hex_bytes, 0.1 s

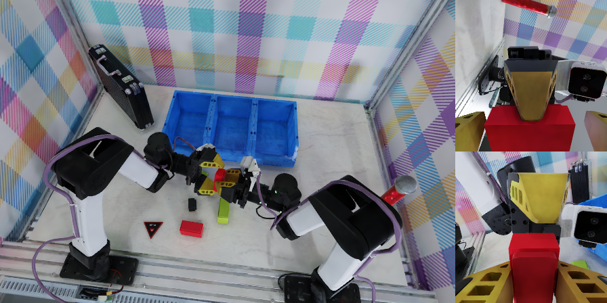R -4 676 367, -93 0 36, 35 27 90, 31. L -9 675 376, 94 -1 -35, 9 -96 26, 88. Camera 833, 2 82 57, 100 -2 0

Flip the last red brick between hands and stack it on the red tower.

7F37F77D08007E27FBBF27FE8057C280980A7F7106
